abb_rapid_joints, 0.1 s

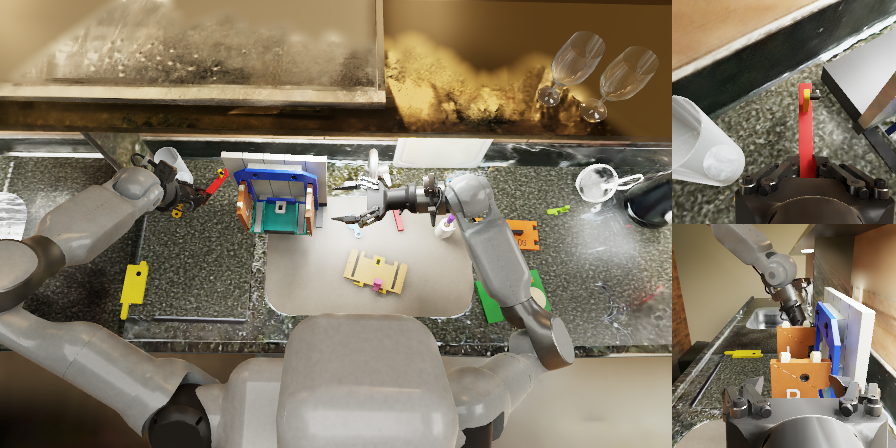R joints -33 45 5 96 37 -20 -69, 455 -12 217, 1 97 -26, 100 -1 1, 76. L joints 116 36 -51 -92 -96 23 13, 540 336 63, 39 -27 -88, -54 -84 1, 16. Camera 50 -5 1217, 33 -1 -94, 1 -100 1
T_ROB_R: MoveAbsJ [-33.1,45.3,4.9,96.2,36.9,-19.8,-69.1], vmax, fine, tool0;
T_ROB_R: g_MoveTo 76.2;
T_ROB_L: MoveAbsJ [116.0,35.8,-50.5,-91.6,-95.9,22.7,12.9], vmax, fine, tool0;
T_ROB_L: g_MoveTo 15.9;

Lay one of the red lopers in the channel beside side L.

T_ROB_R: g_MoveTo 75.9;
T_ROB_L: MoveAbsJ [114.6,35.2,-50.9,-92.1,-95.5,23.4,13.4], vmax, fine, tool0;
T_ROB_L: g_MoveTo 2.5;
